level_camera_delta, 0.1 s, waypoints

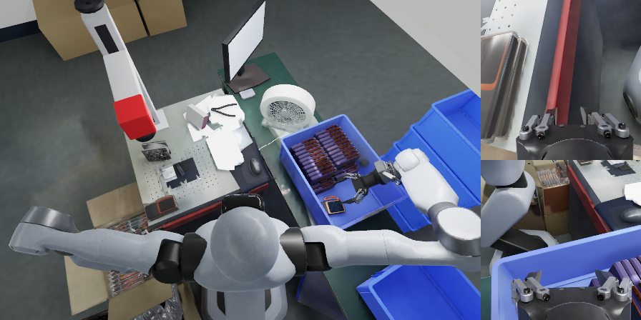R 395 1024 376, -66 75 -10, -15 0 99, 85. L -370 1262 269, 21 84 51, 51 35 -78, 37. Camera 1214, -1 89 46, 100 1 0

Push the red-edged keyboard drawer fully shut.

R500500500500500500501 L468457460500500501552
